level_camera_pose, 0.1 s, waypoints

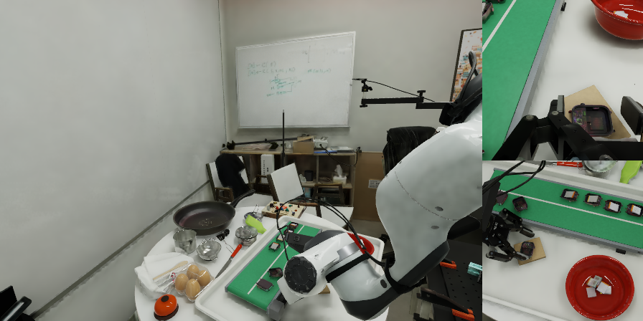R 225 561 667, 35 61 71, 90 0 -44, 64. Camera 604, -1 24 97, 100 4 0
R556640417535561571590500456064

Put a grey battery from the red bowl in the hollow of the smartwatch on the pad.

R556629417532563571588508453064
